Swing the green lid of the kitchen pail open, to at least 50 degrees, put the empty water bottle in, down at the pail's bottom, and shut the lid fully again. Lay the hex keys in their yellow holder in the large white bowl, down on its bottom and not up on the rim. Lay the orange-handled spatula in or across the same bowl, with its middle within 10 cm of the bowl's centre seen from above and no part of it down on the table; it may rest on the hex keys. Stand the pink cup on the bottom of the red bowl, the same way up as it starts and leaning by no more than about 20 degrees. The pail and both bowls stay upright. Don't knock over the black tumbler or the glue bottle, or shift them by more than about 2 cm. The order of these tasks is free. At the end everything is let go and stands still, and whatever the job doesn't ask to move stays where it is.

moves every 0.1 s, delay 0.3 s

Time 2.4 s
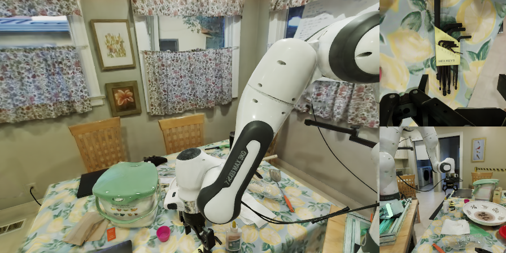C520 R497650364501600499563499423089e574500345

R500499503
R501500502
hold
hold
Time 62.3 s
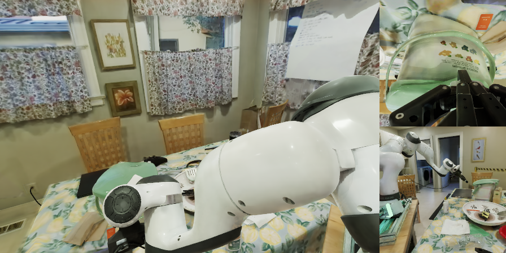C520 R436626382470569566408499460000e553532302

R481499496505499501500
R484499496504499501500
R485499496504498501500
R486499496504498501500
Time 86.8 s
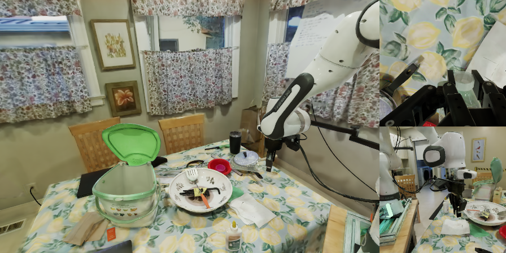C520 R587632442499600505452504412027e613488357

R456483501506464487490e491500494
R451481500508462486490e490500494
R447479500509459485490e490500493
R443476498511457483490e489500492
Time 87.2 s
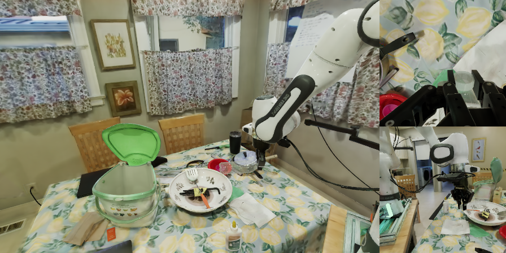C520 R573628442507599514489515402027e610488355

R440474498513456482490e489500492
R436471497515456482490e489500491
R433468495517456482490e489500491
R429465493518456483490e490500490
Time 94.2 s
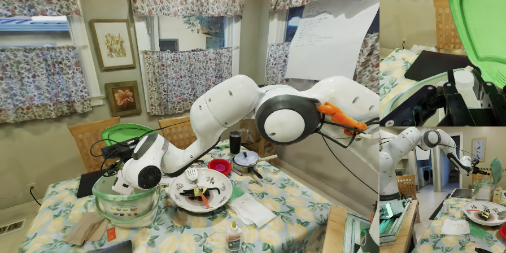C520 R414607430441530575579499562027e551534358

R490521505
R491516504
R491513503
R492512503
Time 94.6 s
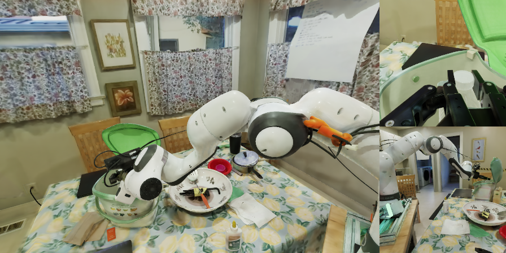C520 R413617432441531575579499562027e548541359

R493510503
R494506502
R495505501
R495505500
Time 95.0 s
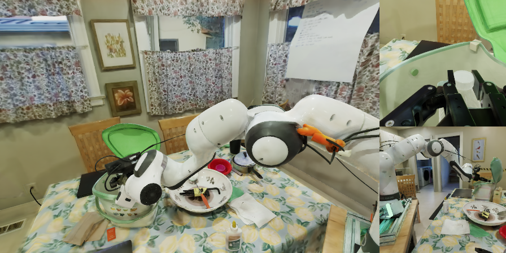C520 R412622433441530575579500562027e547547360

R496506500
R496505500
R497504500
R497502500
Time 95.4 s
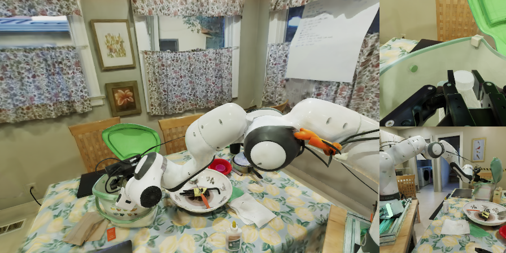C520 R412624433441530575578500562027e547549360

R497500500
R497499500
R497498500
R497498500
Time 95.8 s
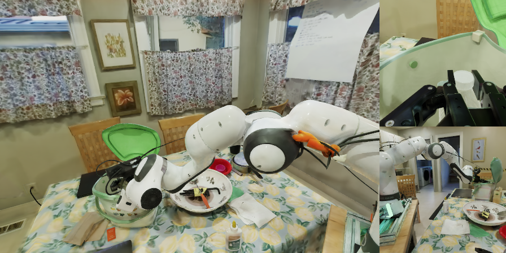C520 R412626433441530575578500562027e546551360

R497499500
R498500500
hold
R499501498
R499501498
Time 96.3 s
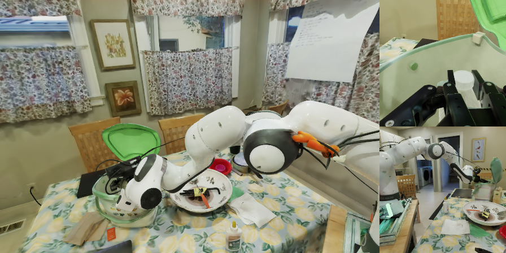C520 R411626433441529575578500562027e546551361

hold
hold
R500500499500499500527
R500499499501499500527
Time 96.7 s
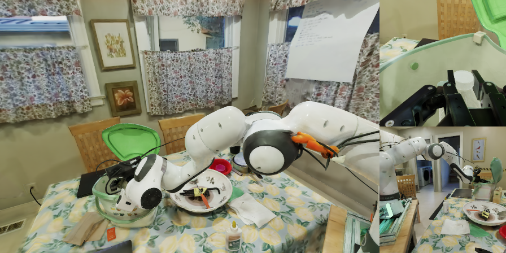C520 R411626433440530574578500563027e546551361

R500499500501500500527
R500499500500500500519
R504491495500500500509
R508482491
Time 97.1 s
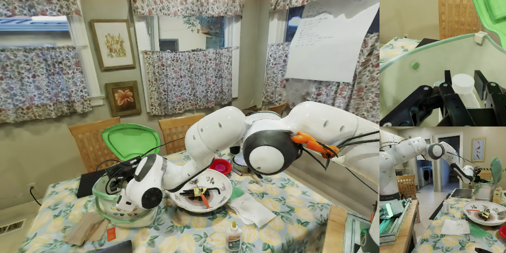C520 R411626433440529574577500563039e546551361

R518465482497503502500
R529450475493506504500
R538443473488511506500
R547442473484515508500
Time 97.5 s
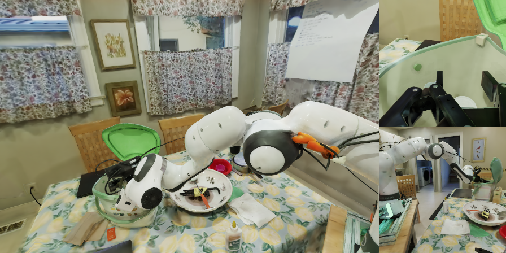C520 R410624431439529574577502564054e547548359

R550449476482518508500
R549456478481519509500
R545462482481519509500
R541465485480519509500
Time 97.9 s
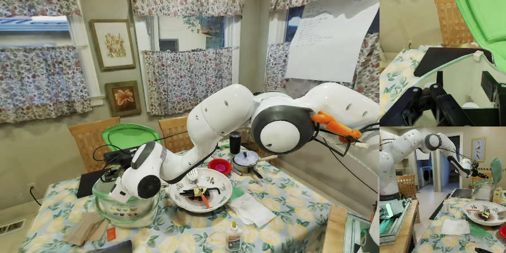C520 R414607425442532574581518556054e551533356

R537467488480519508509
R534468490480519508509
R532468492480518508511
R529469492480518508500
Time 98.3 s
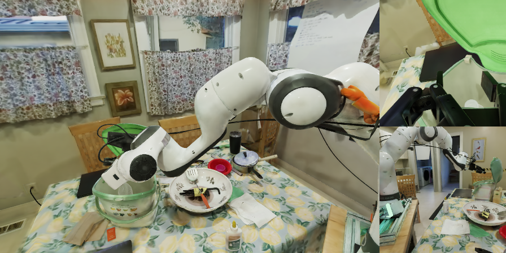C520 R421594421449540576585538537055e557520354

R528470492480518508507
R526470492480518508500
R525471491480517508508
R524470491480517508500
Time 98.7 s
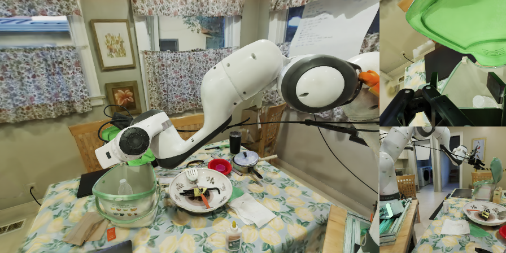C520 R424583421456549575583554513067e562514354

R522470492480517508508
R521470492480517508500
R519473494480517509508
R518475495480517509500
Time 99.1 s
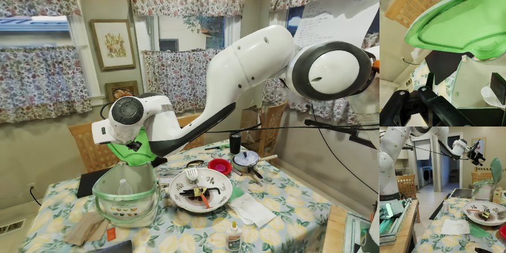C520 R427573420460558571576565489075e566509354

R518479497479516508507
R518482499479516508500
R517485501479516508500
R517488502479516508500
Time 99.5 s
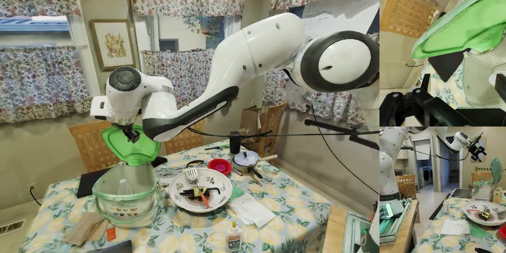C520 R430563421462566565563570465084e569507355

R516492504479515508500
R516494505479515508500
R516498507478515508500
R516500508478515508500
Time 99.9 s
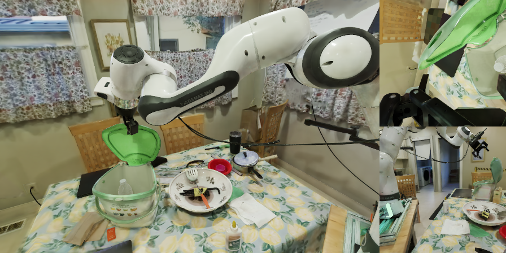C520 R432557424463573558546568443088e571506357

R515503510478514508500
R513505511478514508500
R512507512478514509500
R509508512478513510500
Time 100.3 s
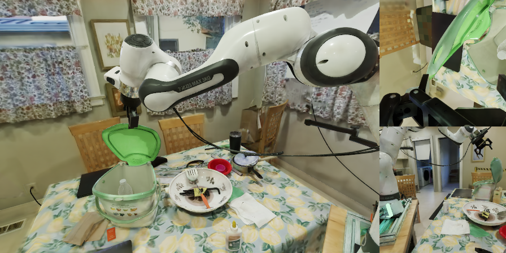C520 R435555431461578549527560425088e573506360

R505509505483508506500
R502508503485507506500
R500507501485506506500
R499507500485506507500
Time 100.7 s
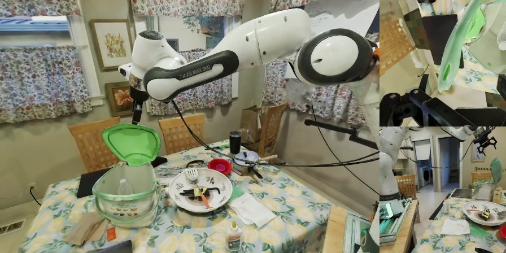C520 R440555438460582541508547412088e575506364

R499506498489503505500
R499505498490503504500
R498505496490502504500
R497505496490502504500
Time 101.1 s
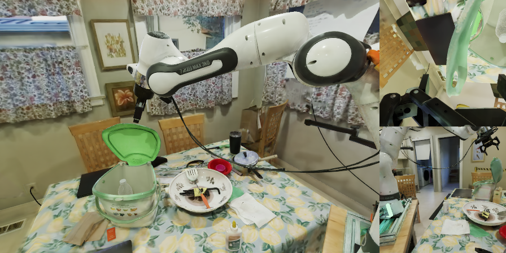C520 R441556442457583536497538408088e576507367

R498505497490502504500
R498505498490502505500
R498505496491501504500
R497504493493500502500
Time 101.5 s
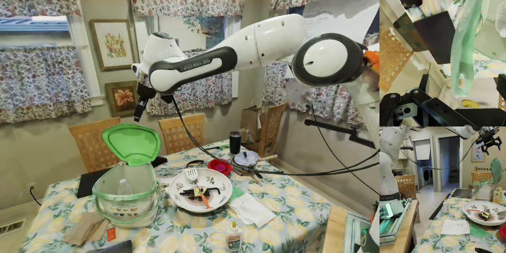C520 R441556444456583533490532406088e576508368

R497504490495498501500
R496504487496497500500
R496504487496497500500
R497504487496497500500
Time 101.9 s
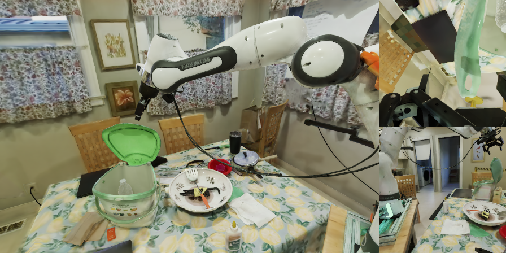C520 R442557447454583531486527405088e576508370

R498504490497497500500
R500503494498497499500
R502502497499498498500
R503502498
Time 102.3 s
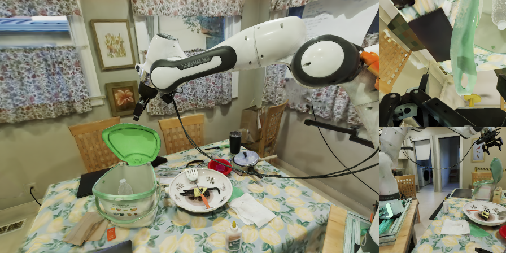C520 R440557444452583528486524404088e576509370

R503501499
R502500499
R502499499
hold
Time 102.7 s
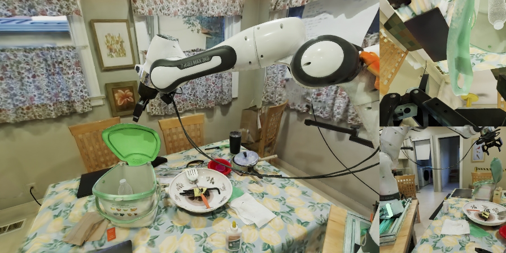C520 R440558444453584527487524404088e576509370

hold
hold
hold
hold
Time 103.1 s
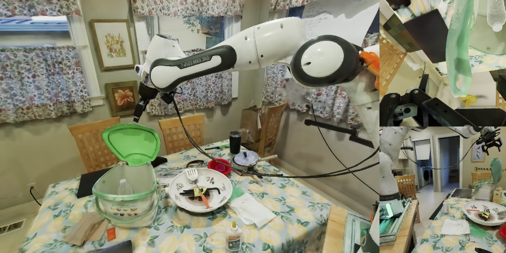C520 R441558443453584526488524404088e576509370

hold
R495508503
R491517505
R484528509
R478536513
R473540513503500501500
R471541513505500501500
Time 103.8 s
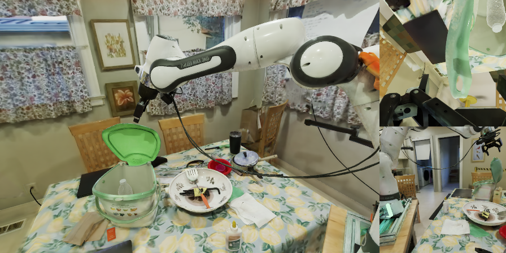C520 R440560443454585526488523403088e575511371

R474533499510500501500
R478525485514500501500
R483518472517501501500
R489516462519502501500
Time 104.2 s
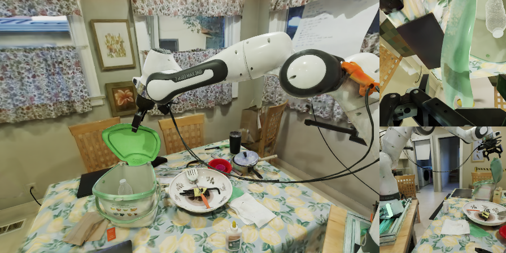C520 R435573445455586525490523403088e570516372

R497510471515502501500
R503512470515502500500
R507514471517502500500
R507519469518502500500
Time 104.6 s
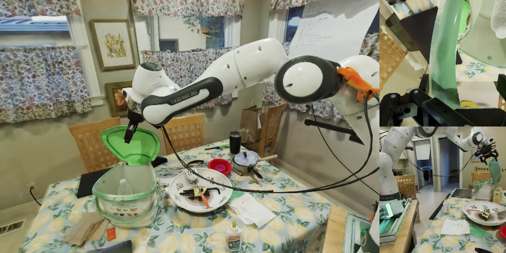C520 R428578437455582536491536407088e567517368

R506524464518502501500
R504527463517501501500
R504528464517500501500
R503528466517500501500
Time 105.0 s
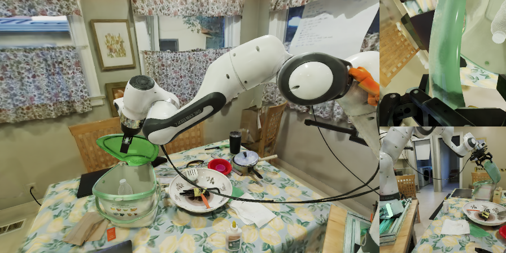C520 R427584427458575551492553416088e564514360

R501529467516499501500
R500532469515499501500
R499535472515499501500
R499537476514500501500
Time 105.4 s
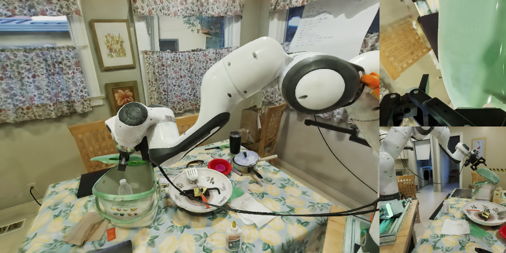C520 R427592418459566563492566425088e561514352

R499537478514500501500
R499535481512500501500
R499534483511500501500
R498531487510499501500
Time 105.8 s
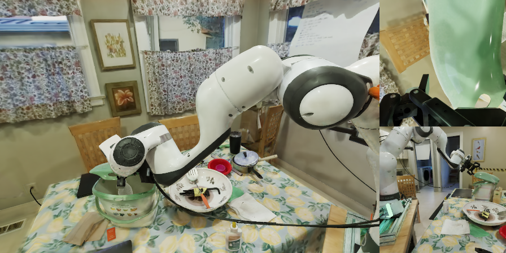C520 R426603409460556573494577437088e556518343

R497529491509499501500
R496528494509499501500
R495527496508499502500
R495519498506498502500
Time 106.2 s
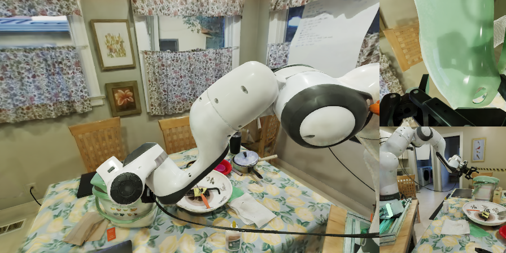C520 R426612404461549578495583445088e552523338

R495518499505498503500
R495515500504498503500
R495514500504498503500
R495512499503498503500
